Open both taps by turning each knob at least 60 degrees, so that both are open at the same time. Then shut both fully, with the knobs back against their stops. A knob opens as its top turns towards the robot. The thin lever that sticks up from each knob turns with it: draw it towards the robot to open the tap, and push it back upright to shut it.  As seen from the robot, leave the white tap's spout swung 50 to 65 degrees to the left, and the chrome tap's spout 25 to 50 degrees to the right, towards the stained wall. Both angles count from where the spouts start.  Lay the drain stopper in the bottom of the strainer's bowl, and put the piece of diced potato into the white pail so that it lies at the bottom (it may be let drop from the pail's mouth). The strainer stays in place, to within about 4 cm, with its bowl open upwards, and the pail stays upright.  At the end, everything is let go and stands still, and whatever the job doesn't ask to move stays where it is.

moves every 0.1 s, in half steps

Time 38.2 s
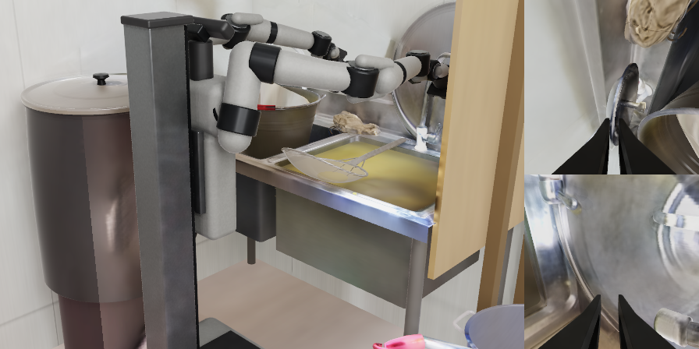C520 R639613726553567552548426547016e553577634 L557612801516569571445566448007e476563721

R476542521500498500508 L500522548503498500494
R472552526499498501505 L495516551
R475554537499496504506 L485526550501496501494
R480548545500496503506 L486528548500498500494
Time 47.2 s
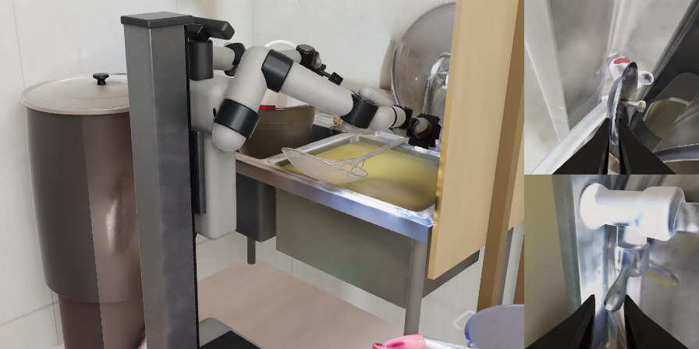C520 R631650737555558560540419543023e554597639 L541632830503581559454553429007e476586737

L500494503
L500496503
L500496503
hold
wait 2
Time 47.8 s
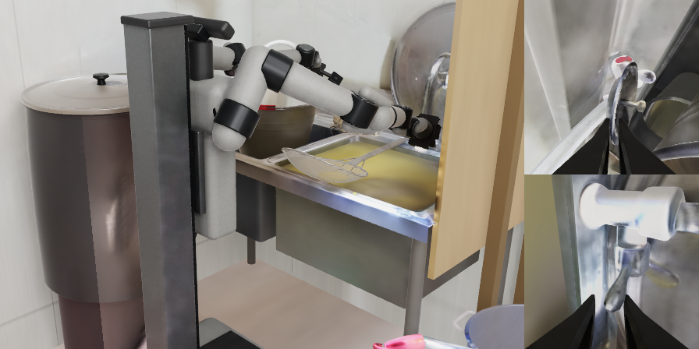C520 R631650737555558560540419543023e554597639 L541631830503580559454554429007e476586737

hold
hold
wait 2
R499492501503500497500 L506492497
R499482501507500493500 L513482496
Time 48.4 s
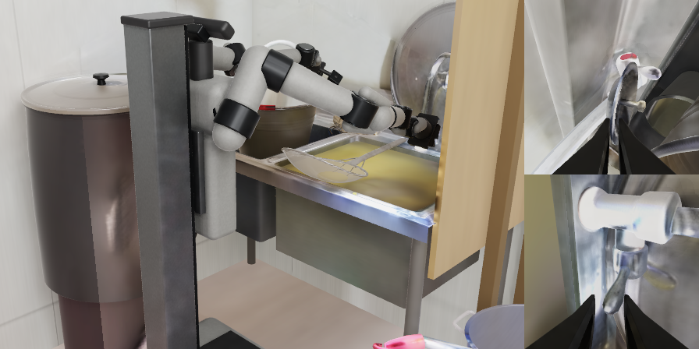C520 R630649738555557561538418542023e554597639 L540629832503579561455555430007e476586737

R501478501507502493506 L521488484499502501494
R507480499504502496506 L530500473497506503494
R508480500 L534510466494508506494
R509478506499500501500 L530510470494506506494
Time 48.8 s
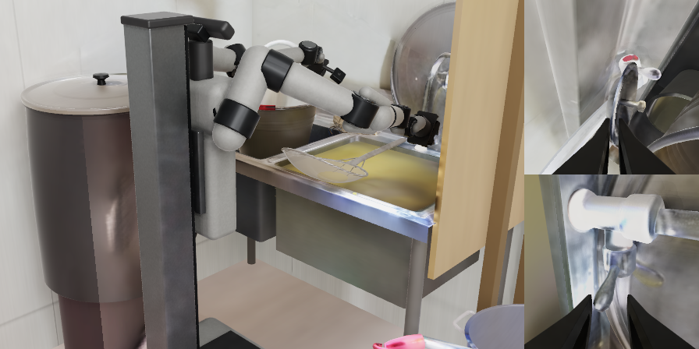C520 R630648738557554562537416540029e554597638 L543627829502580560454554430007e477587736

R511472508 L527516470493506504494
R513468510499500501500 L527522467492508506494
R513468513499500501500 L521522470492508506494
R513472515497500503500 L520522474492506506494
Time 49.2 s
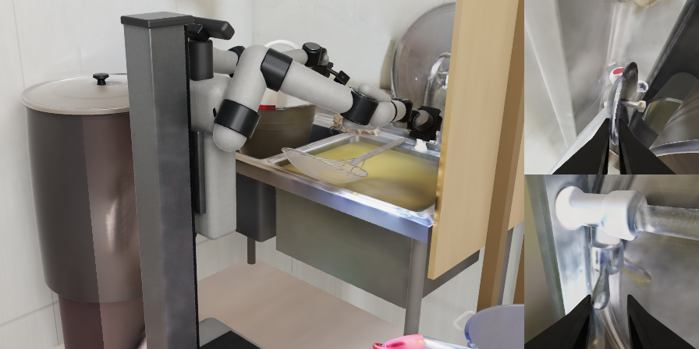C520 R632644739555557560540418541029e554595640 L546629825501582557450549429007e479589735

R513472518 L515524479492506506494
R513474518499498501500 L517528477492506506494
R509482514 L514524480493506504494
R509484511499500499496 L511516486494506503494
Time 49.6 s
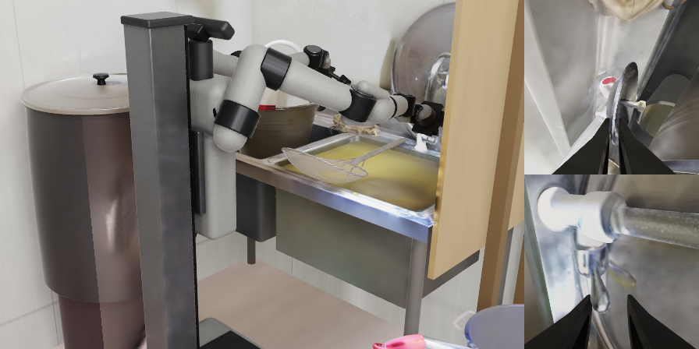C520 R634642741555559559541419543029e554594643 L547633823500584553447545428007e481592734

R510486513497500500500 L507514490497504503494
R510484513 L507514490497504503494
R509482514499498501500 L504516493
R509486517497498503500 L503516497
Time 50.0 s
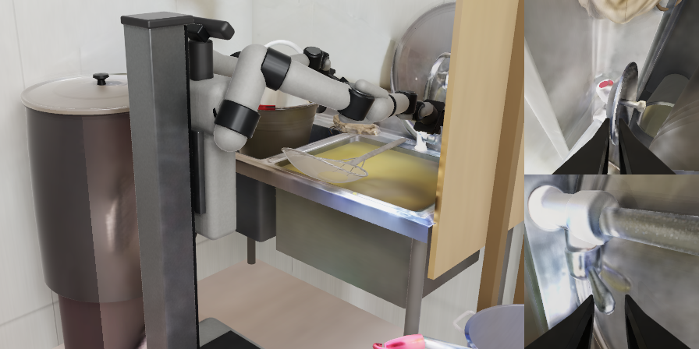C520 R636641743554561558542421545025e553594647 L547634823499585553445544429007e481592734

R507488513 L501512499
R501488510 L504508496
R499490507 L507504493
R501490504 L507504493
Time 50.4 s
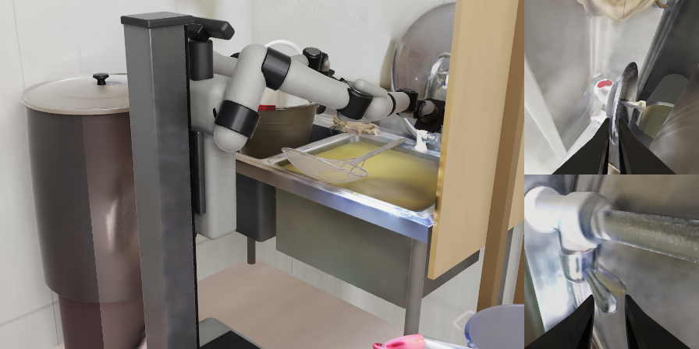C520 R636641744553562557543422545025e552594649 L546635823499585552446543428007e481593735

R501490504 L507504493
R501490504 L507504493e508506494
R500490503 L506504494e508506494
R500492503 L504502496
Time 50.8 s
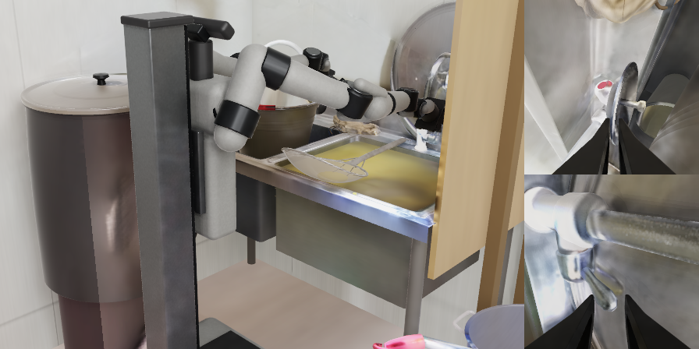C520 R636640744553562558542422545025e552594650 L546635823499585553445543429007e481593735

L503502497
L503502497e507506496
Le507506496
hold
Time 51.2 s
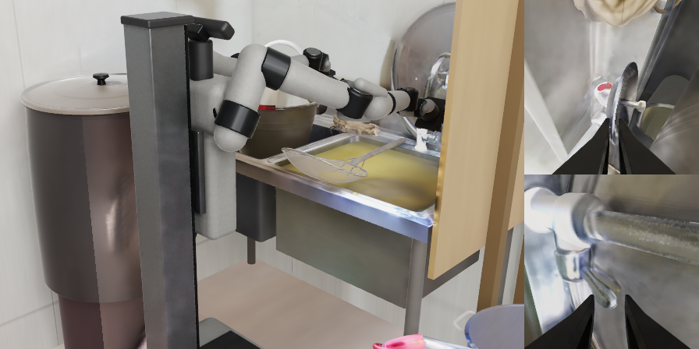C520 R636640744553562558542421545025e552593650 L547636823499585552445543429007e481593735

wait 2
L503504497
L504506493
L506510491
L500510497
L497510500
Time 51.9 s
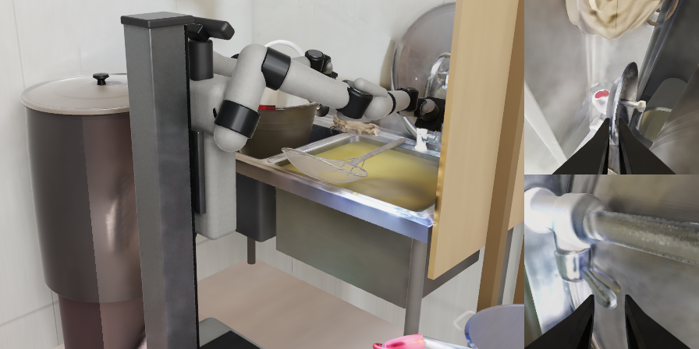C520 R636640744553562558542421545025e552593650 L549637821500586552444543429007e481594734

L497512500
L496508501
L497502503
L494500506
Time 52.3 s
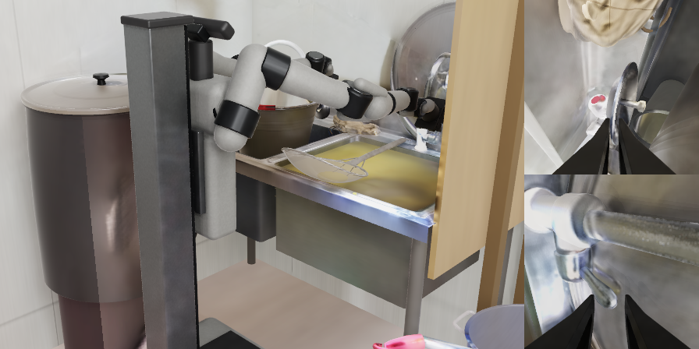C520 R636640744553562558542421545025e552593650 L549639820500586551443542429007e481594734

L494498506
L493498507e506498497
L494500506e507500496
L497500503
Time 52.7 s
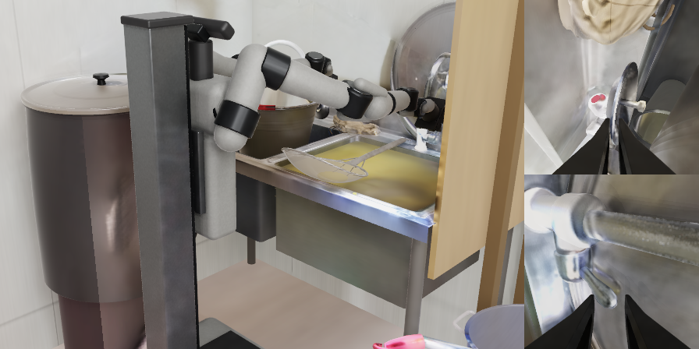C520 R636640744553562558542421545025e552593650 L549639820500586552444543429007e481594734

hold
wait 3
L497502503
L493502507
L492504509
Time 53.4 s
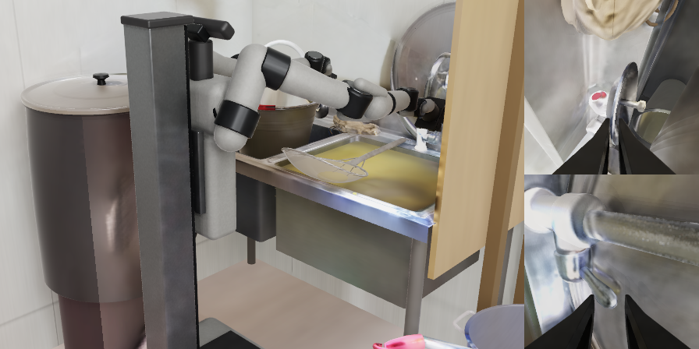C520 R636640744553562558542421545025e552593650 L548638821500586552445543429007e481594734

L490504510
L490504510
L490504507
L492504506
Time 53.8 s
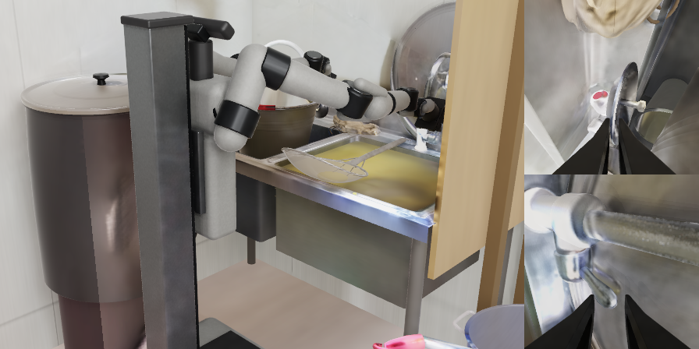C520 R636640744553562558542421545025e552593650 L548638822500585552444543429007e480594735

L492504506
L493504504
L493504504
L493504504
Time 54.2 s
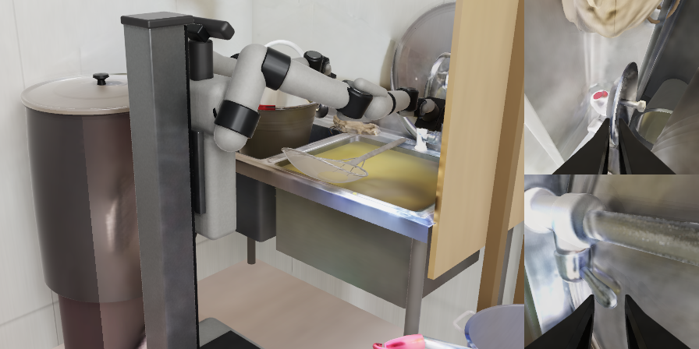C520 R636640744553562558542421545025e552593650 L548638822500585552444543429007e480594735

L494504503
L494504503
L494504503
L494504503
L496504501
L496504501
L496504501
